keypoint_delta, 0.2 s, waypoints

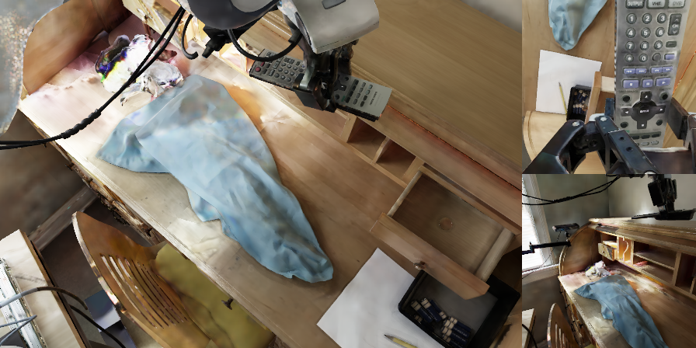R 100 499 355, 26 97 -4, 45 -9 89, 48. Camera 972, 0 91 42, 100 0 0

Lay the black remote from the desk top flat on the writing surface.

R470529452517498535481505464
